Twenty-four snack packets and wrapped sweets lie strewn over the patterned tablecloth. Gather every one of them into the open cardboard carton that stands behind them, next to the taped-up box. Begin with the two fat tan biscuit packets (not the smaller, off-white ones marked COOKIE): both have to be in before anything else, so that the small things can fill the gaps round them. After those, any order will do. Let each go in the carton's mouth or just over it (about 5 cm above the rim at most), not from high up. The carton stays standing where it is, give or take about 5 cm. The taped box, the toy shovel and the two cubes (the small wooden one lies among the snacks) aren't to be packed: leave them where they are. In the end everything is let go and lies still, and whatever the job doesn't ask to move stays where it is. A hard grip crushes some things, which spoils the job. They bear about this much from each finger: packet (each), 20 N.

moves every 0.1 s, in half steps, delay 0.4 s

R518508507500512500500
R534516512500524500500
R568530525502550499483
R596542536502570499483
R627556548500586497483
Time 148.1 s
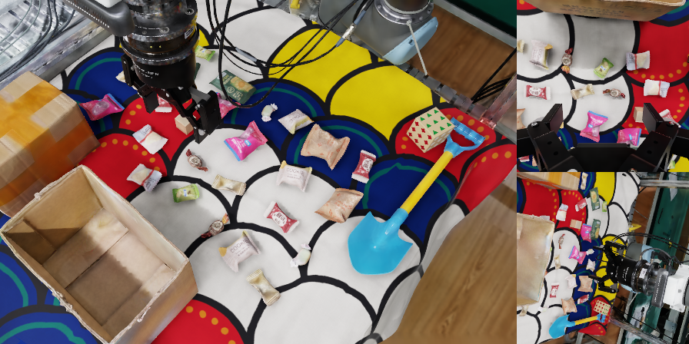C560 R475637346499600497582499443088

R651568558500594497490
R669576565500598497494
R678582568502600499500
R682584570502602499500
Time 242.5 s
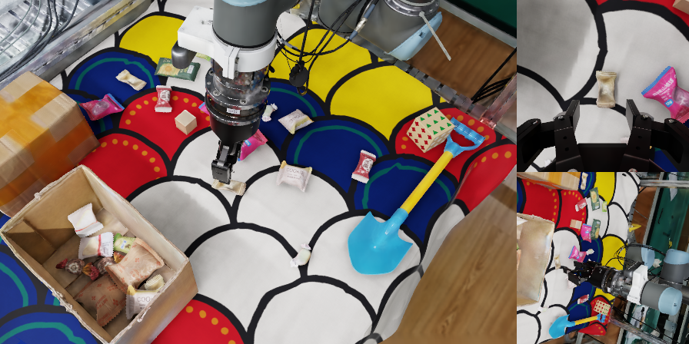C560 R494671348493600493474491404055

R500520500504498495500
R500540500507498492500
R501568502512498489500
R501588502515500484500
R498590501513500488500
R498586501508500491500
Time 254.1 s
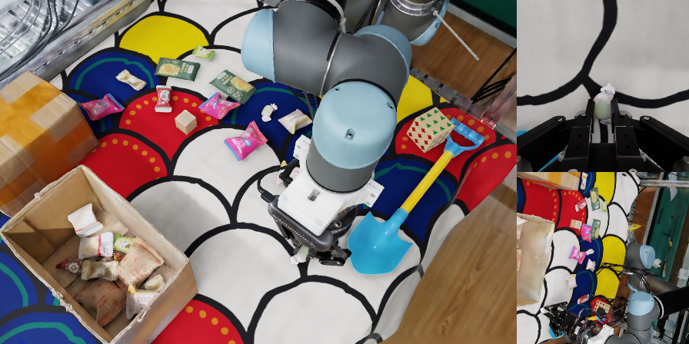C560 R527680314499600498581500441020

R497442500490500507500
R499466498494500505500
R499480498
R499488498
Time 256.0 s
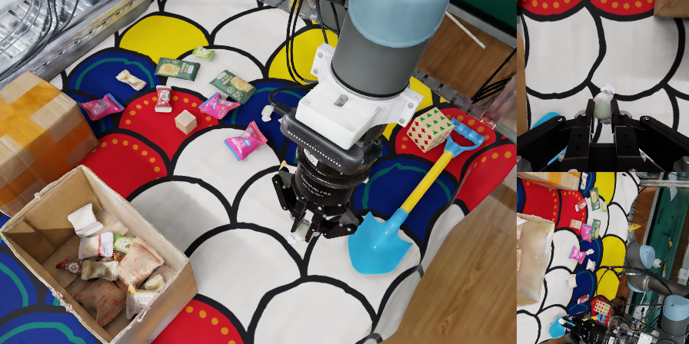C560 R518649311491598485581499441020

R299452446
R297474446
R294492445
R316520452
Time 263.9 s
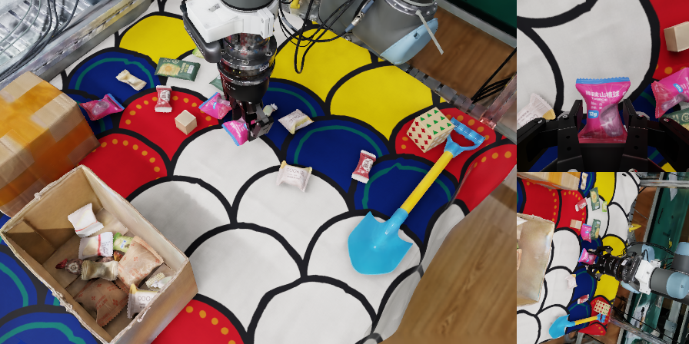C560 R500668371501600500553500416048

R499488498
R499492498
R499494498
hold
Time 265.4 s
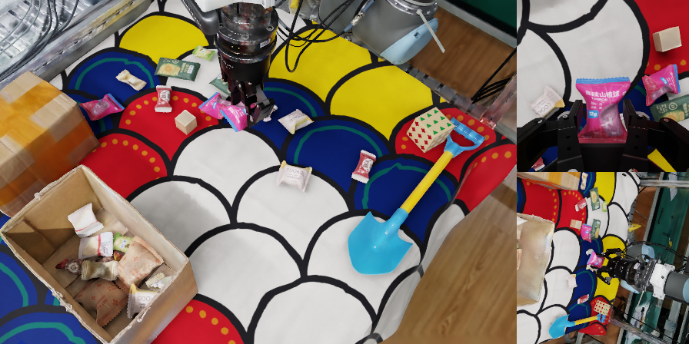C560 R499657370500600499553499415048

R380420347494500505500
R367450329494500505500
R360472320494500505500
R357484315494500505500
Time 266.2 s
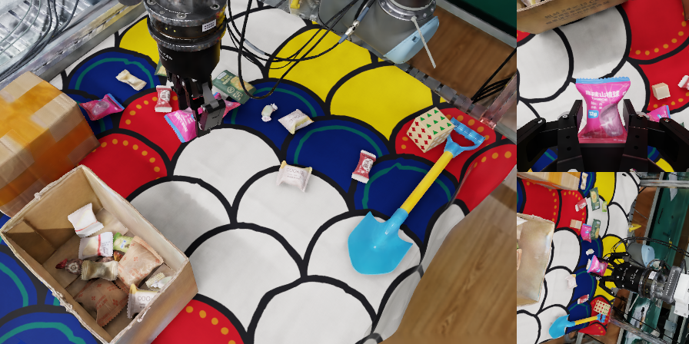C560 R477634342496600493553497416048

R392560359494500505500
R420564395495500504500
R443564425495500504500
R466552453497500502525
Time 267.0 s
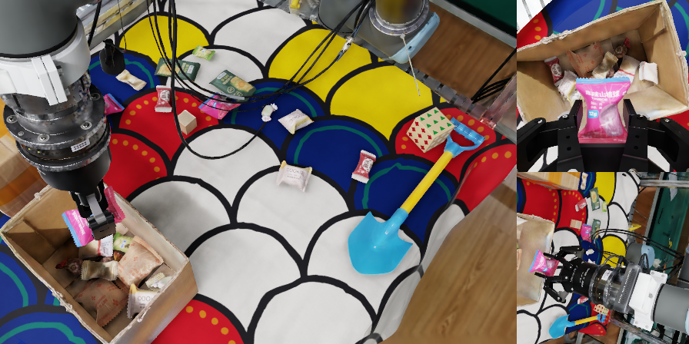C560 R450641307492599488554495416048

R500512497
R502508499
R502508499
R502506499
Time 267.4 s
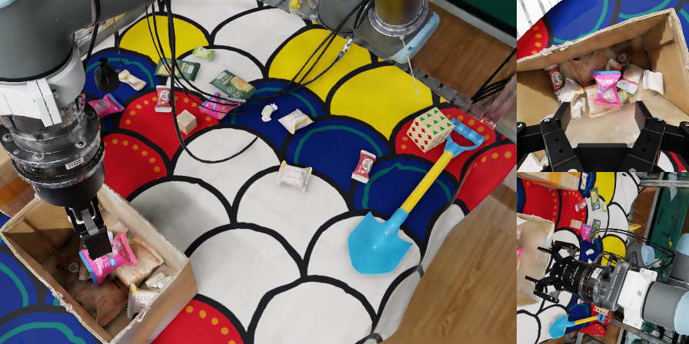C560 R448644306491599488554494416073

R502504499
hold
hold
hold
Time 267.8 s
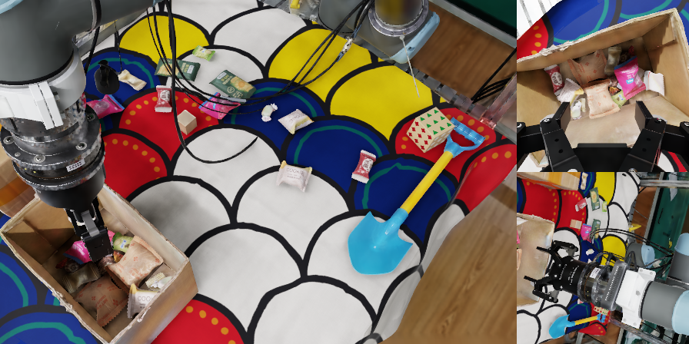C560 R449644305491599488554494416074

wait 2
R497484512
R494468522502500499500
R484450556503496498500
R475434585506494498500
R465444625506492498500
R459458657506492498500
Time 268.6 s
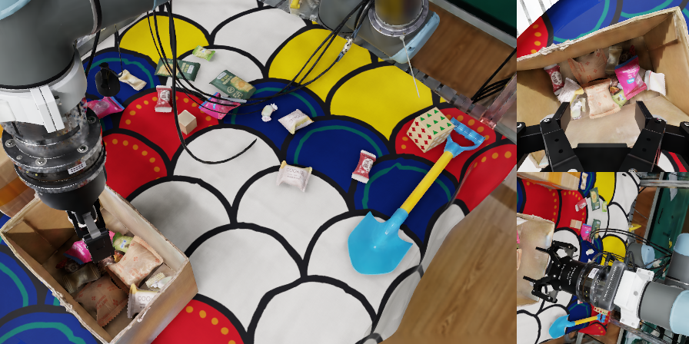C560 R449645306492599488554494416074

R452484679506492498500
R452506694506492495500
R451526697506492495500
R451538700506490495500
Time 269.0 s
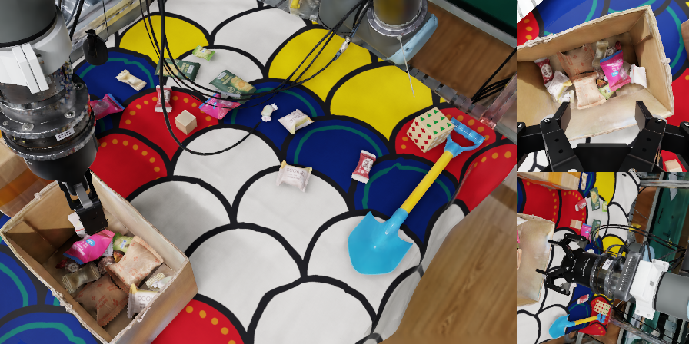C560 R445638317493599490556496418074

R449546698505490496500
R449552698506490498500
R449556698506490498500
R451560697508490497500
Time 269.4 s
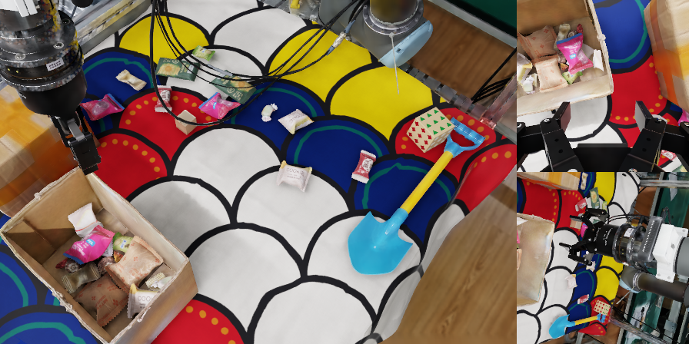C560 R439640340495600493559497419074

R452580689508490497500
R456598676506490495500
R464612643506492495500
R472622615506492495500
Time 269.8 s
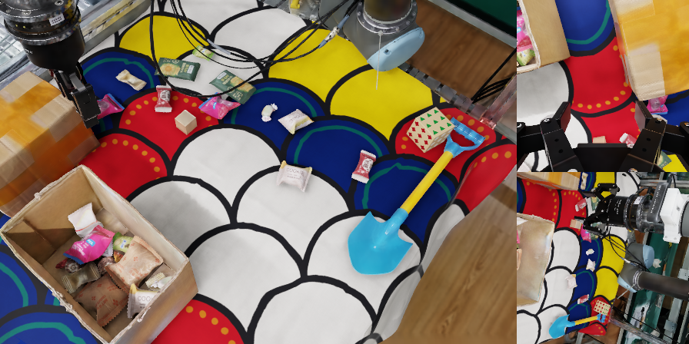C560 R432647367497600496563498422074

R481610579505492496500
R488598551505494496500
R494570532
R496544518
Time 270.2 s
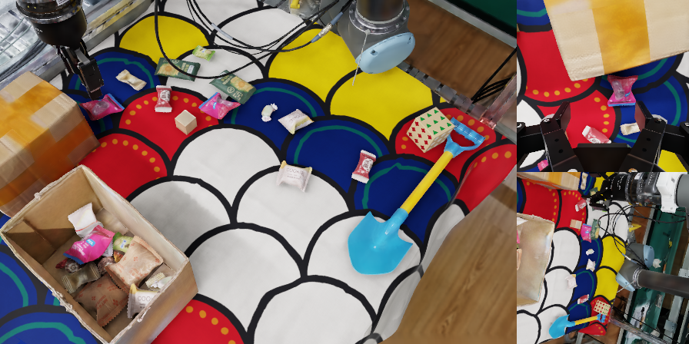C560 R428658383499600498566499425074

R497524510
R499512506
R500506503
R500504503
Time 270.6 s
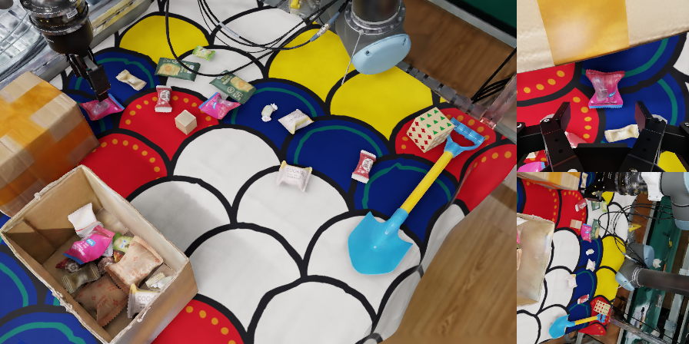C560 R427669389501600500567499426074

hold
hold
hold
hold
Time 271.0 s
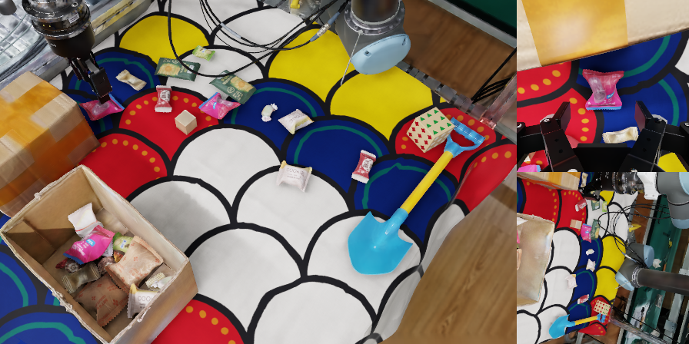C560 R427670390501600500568500426074

hold
R500516500
R500536500
R500560500
R499578498
R500580500
R500576500
R500558500
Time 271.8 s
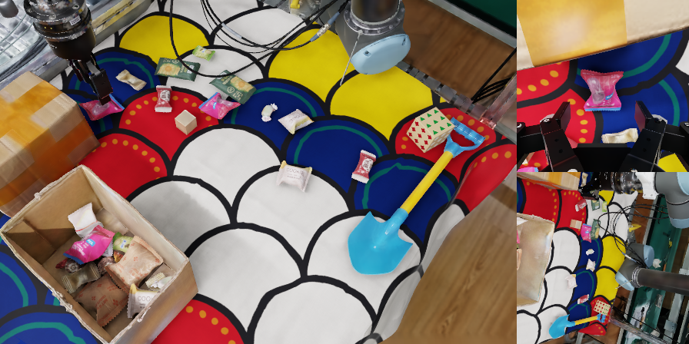C560 R426673390501600500568500426074

R500542500
R500526500500500503480
R500516500500500503480
R502508499498500501474
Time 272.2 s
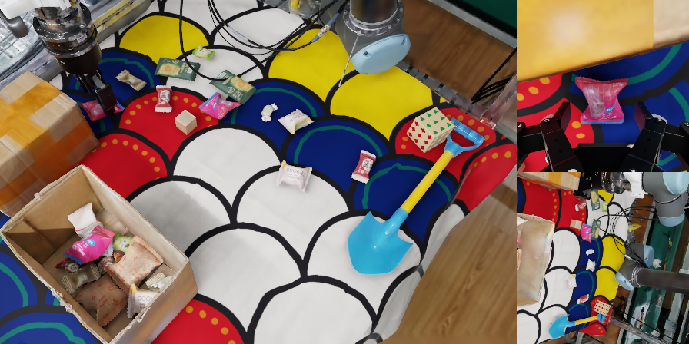C560 R426683390501600500568500426074

R502504499500500500474
R500500497500500500486
R500498497500500500495
R500486497
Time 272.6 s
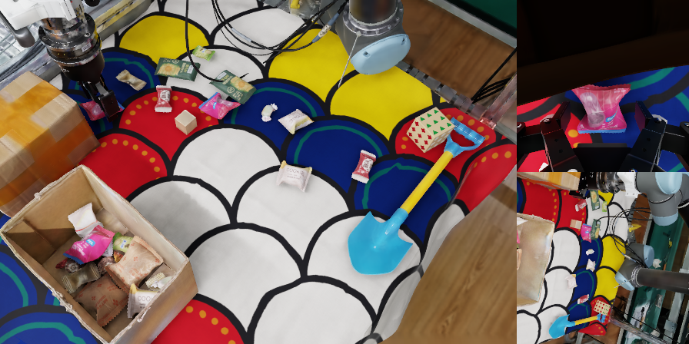C560 R426686390500600500568500426063

R500472497
R500442497
R499414496
R498388494
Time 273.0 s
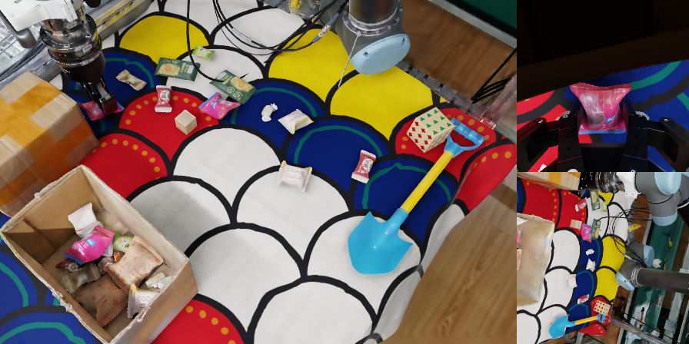C560 R426686390500600500568500426048

R500368493
R500374493
R501384494498500501500
R500416497
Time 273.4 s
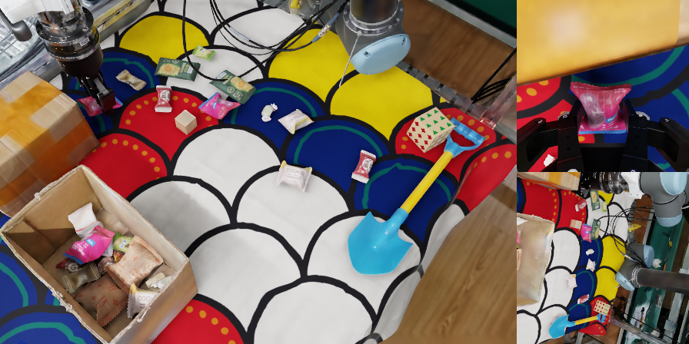C560 R426679390500600500568500426048

R500444497
R500468500
R500482500
R500490500
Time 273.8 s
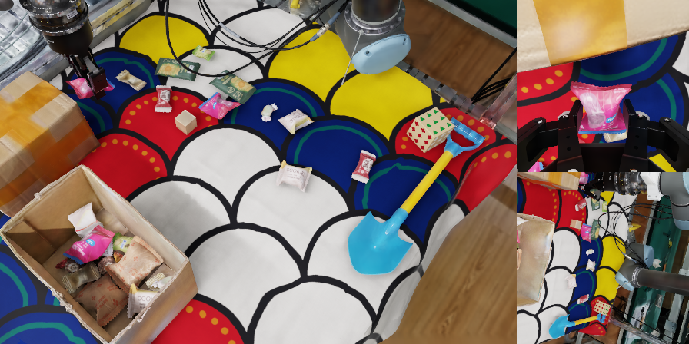C560 R426665389500600500568500426048

R498494501
R498496501
hold
hold
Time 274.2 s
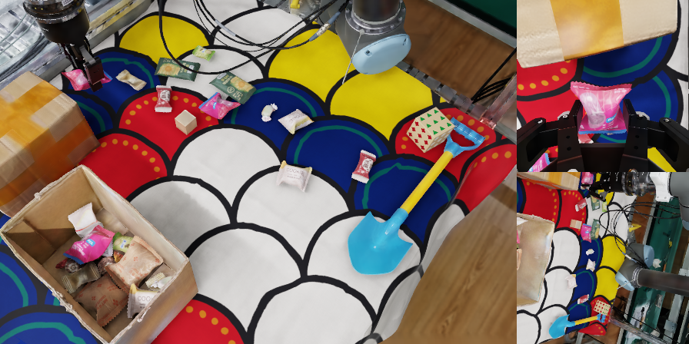C560 R427662389500600500568500426048

hold
hold
hold
R500476497
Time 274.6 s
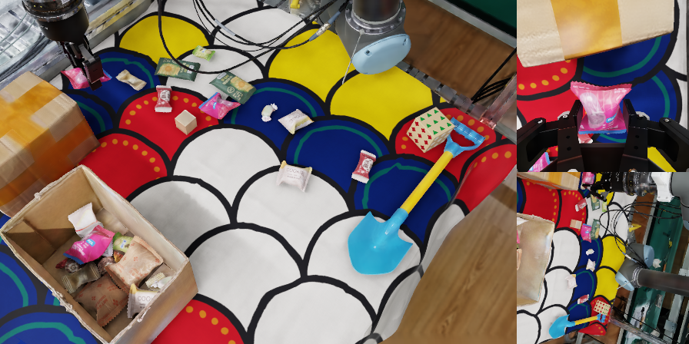C560 R426660389500600499568500426048

R500450497498500501500
R502404489497500502500
R503368480495500504500
R510346446494500505500
R515336412495500506500
R523364366495500506500
R531396329495500506500
R535438301494500505500
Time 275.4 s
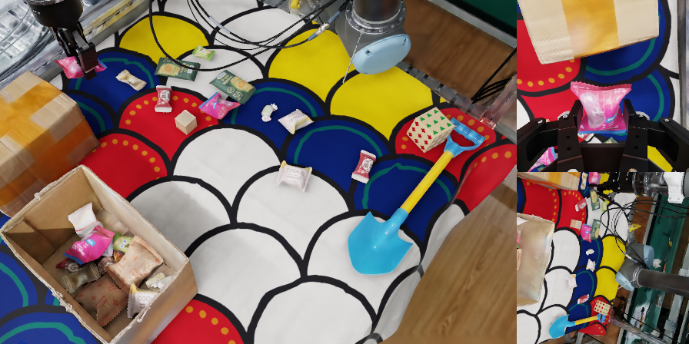C560 R426649387499600498568499426048

R536466282494500505500
R539484273494500505500
R540496267494500505500
R540514267494500505500
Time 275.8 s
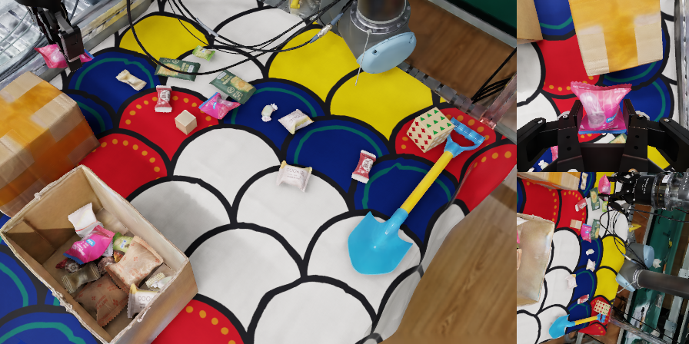C560 R429633371496600496568500426048

R538528268494500505500
R532554300494500505500
R529574333494500505500
R520576379495500504500
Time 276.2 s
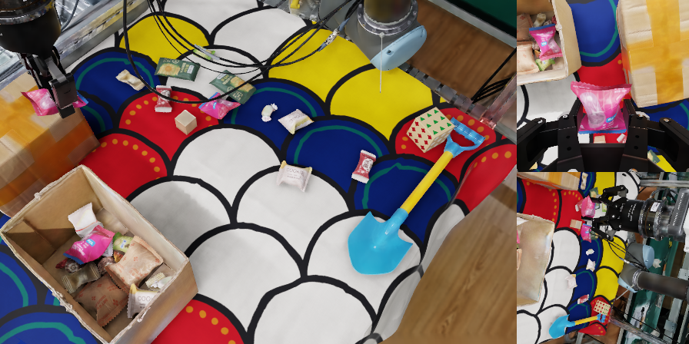C560 R433631344494600493568499426048

R515574415
R511562450498500501516
R507550472500500500516
R504534485500500500516
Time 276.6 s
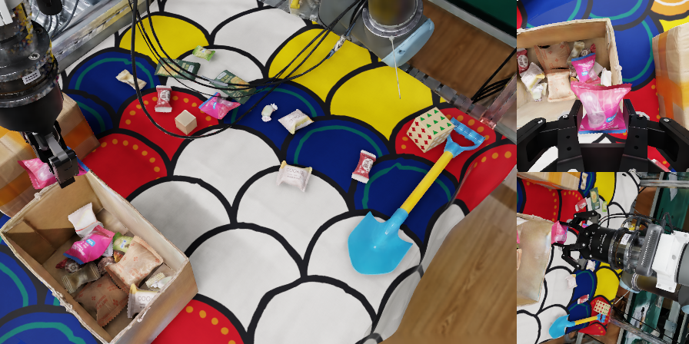C560 R437636320491599490568498427048

R502524493500500500516
R500516497500500500505
R502512499
R502508499
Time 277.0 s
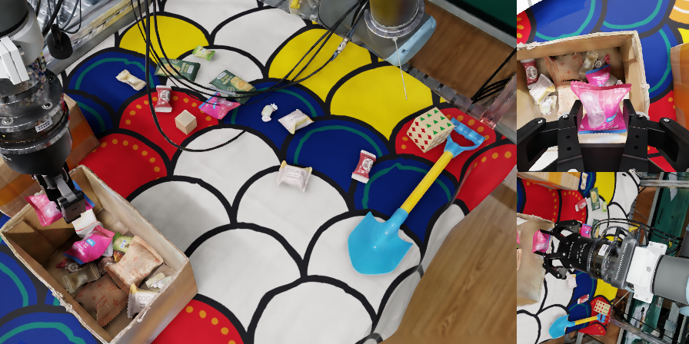C560 R438643314491599489568498427059

R502506499
R502504499
hold
hold
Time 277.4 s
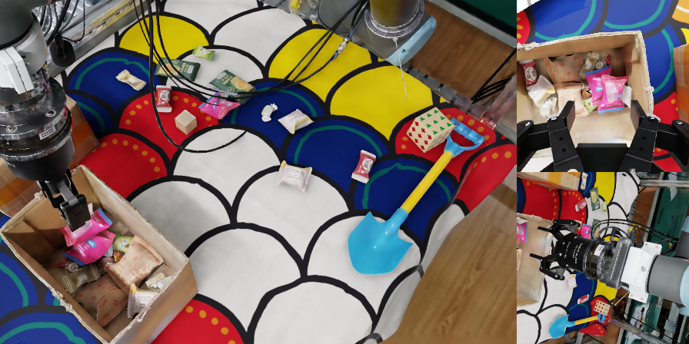C560 R438644314491599489568498427064

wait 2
R510486507502508499500
R523472511500514497500
R555456527501528494500
R583442538500538493500
R620452556501548492500
R651472570501552492500
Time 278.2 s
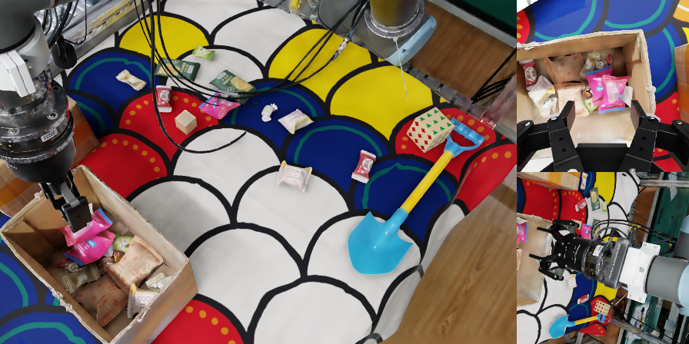C560 R439645314491599489567498426064

R671498578501556492500
R680520584501558492500
R683540584501558492500
R683556584501558492500
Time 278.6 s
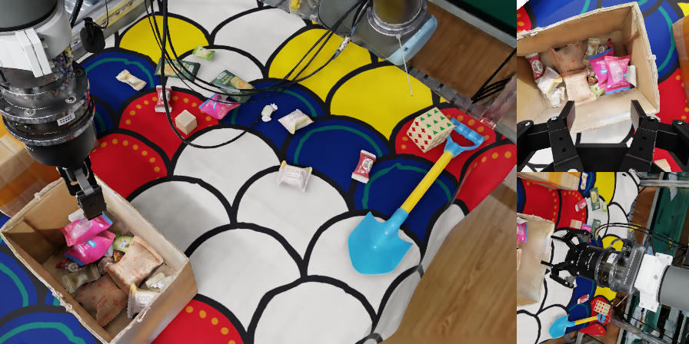C560 R450639319492599491553496416064

R683566584503558490500
R681572585504558492500
R680576584504558492500
R680578584504558492500
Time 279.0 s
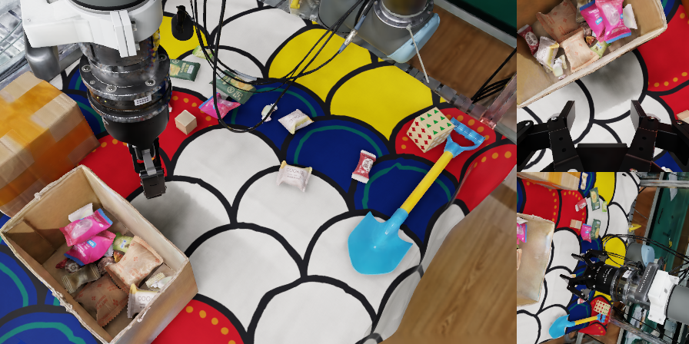C560 R471642329494600493531496405064

R679582582502558493500
R678584583504558495500
R659588575504558495500
R640590566504558495500
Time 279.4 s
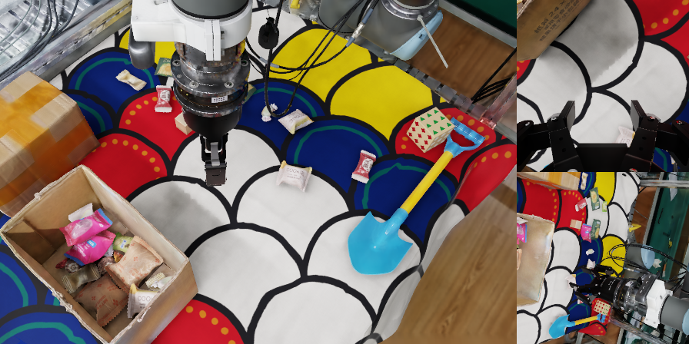C560 R496652340497600497504497400064

R605582549504550495500
R577574538505542496500
R548552525503528498500
R528532514502518499500
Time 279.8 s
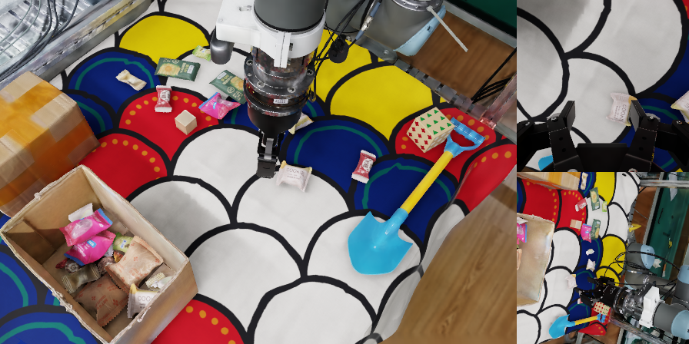C560 R514661348499600498483498401064

R513516508500510500500
R507506502
hold
hold
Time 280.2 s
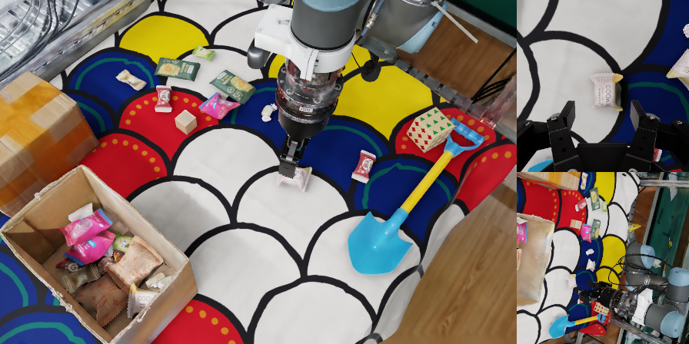C560 R523669352500600500467500406064

hold
hold
hold
hold
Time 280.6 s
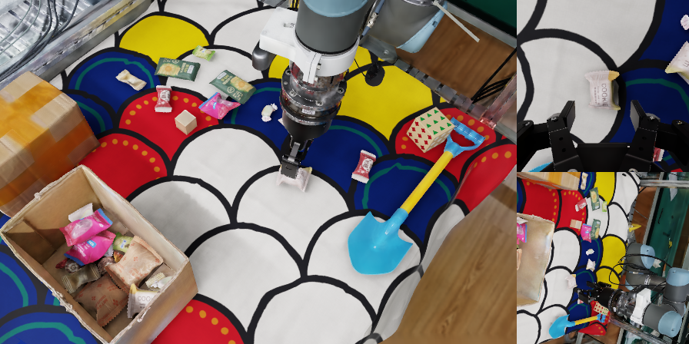C560 R524670353500600500465500406064

hold
R500518500
R500538500
R500562500
R500580500
R500582500
R500578500
R498560501
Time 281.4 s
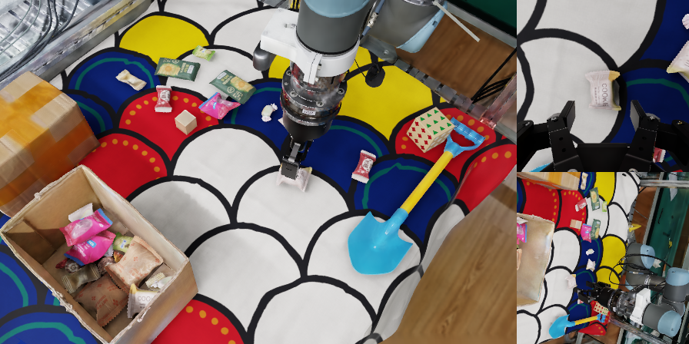C560 R524673353500600500465500406064

R500544503
R500528503502500499480
R500516503502500499480
R500510500502500499474
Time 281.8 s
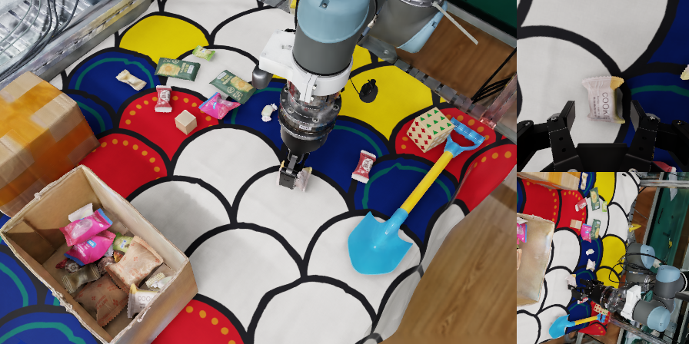C560 R524683352500600500465500406064

R500506500500500500474
R500504500500500500485
R500504500500500500494
R500488500
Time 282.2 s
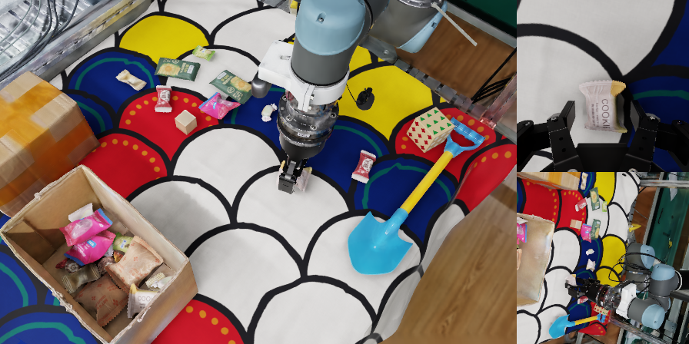C560 R524685353500600500465500406053

R500474500
R496442498
R494410495
R492380493
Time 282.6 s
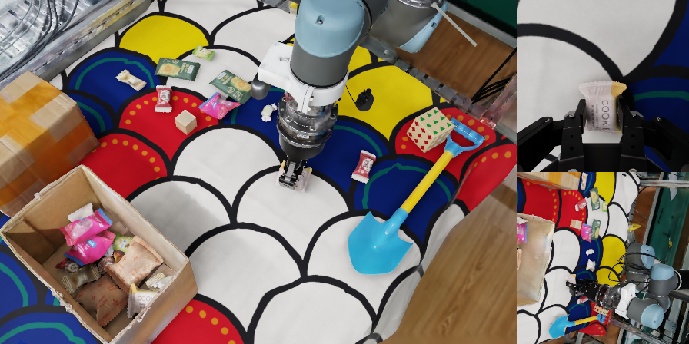C560 R524685353500600500465500406039

R491358492498500501500
R492364493
R494374495
R495410496
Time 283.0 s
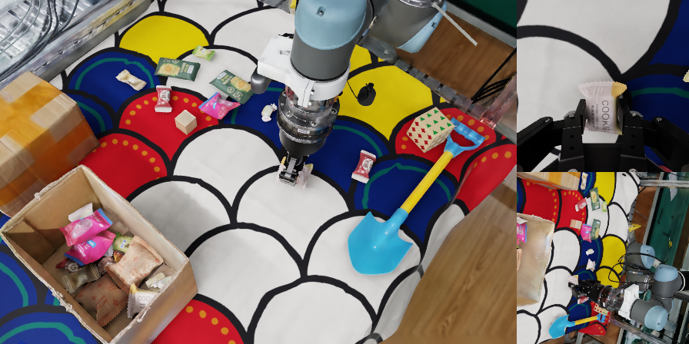C560 R523677352500600501465501406038

R496440498
R497464500
R499480498
R499488498
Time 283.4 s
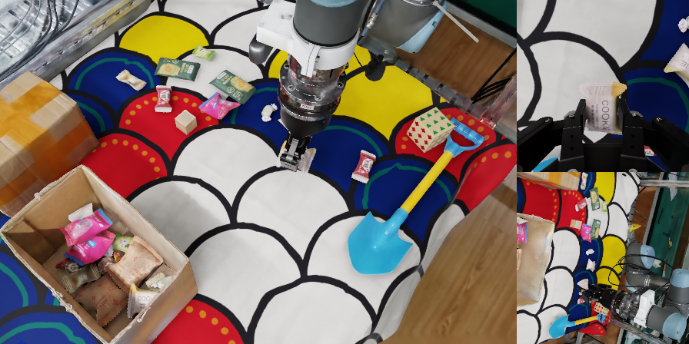C560 R522663352500600500465500406038

R500492500
hold
hold
hold
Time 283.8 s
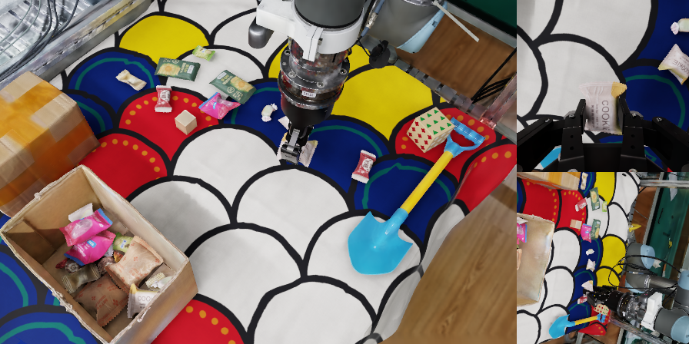C560 R522659352500600500465500406038

hold
hold
hold
R491482492498500501500
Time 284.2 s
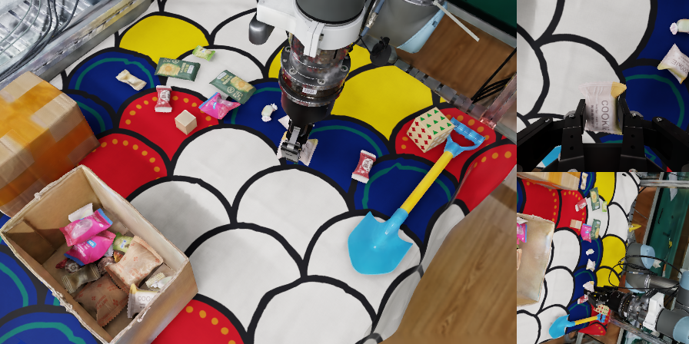C560 R522658351500600500465500406038

R481462484
R459430468495500504500
R440404452494500505500
R408400429494500505500
R381404406492500503500
R360420390492500503500
R344434379492500503500
R337446372494500505500
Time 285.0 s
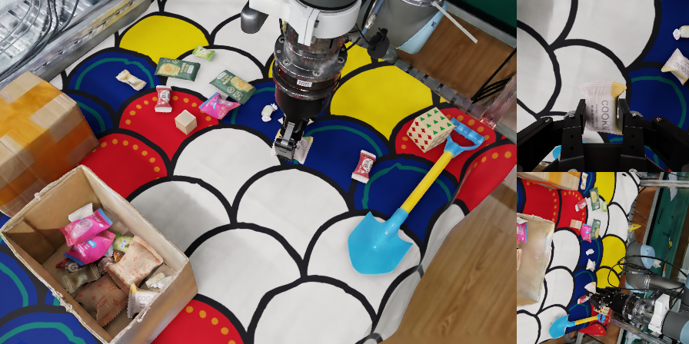C560 R517650347498600497465497406038

R331454368492500506500
R330462367492500506500
R327470366492500506500
R326486365494500505500
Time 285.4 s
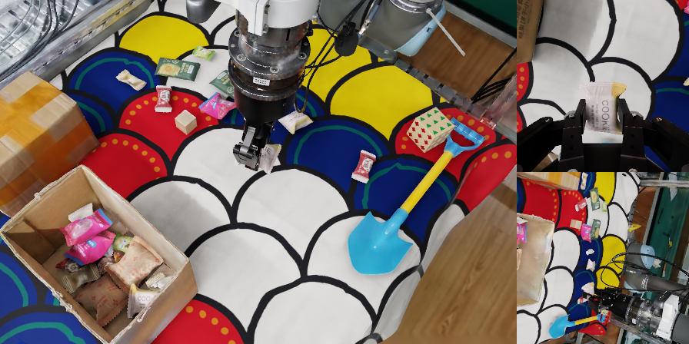C560 R500640334497600494465493406038

R326500365494500505500
R348524381494500505500
R367544397494500505500
R402550423494500505500
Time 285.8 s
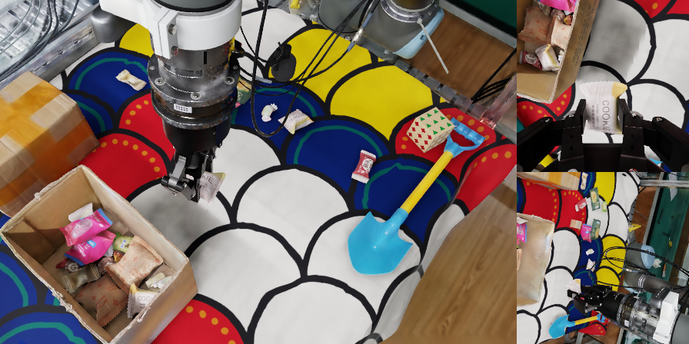C560 R479636317494599491465489407038

R429552443495500504500
R454544464497500502516
R473536480498500501516
R486524488498500501516
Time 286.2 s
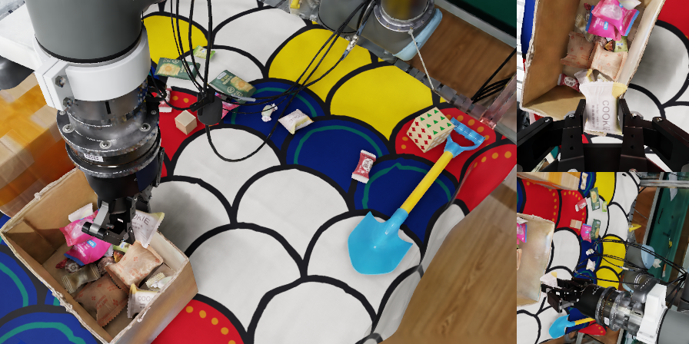C560 R460639303492599488466486407038

R494516495498500501516
R499512498500500500506
R499508498
hold
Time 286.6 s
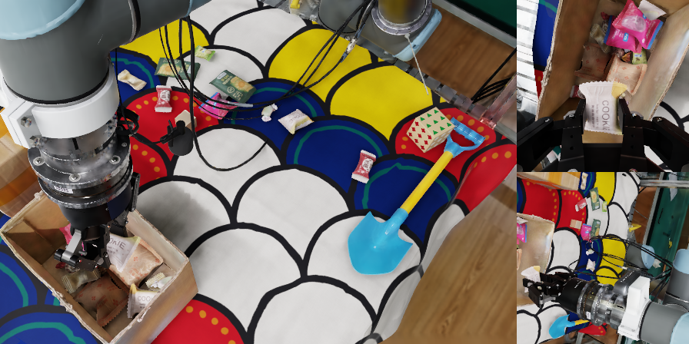C560 R456643299491599487466484407049

hold
hold
R499486513503486500500
R500470527504474502500
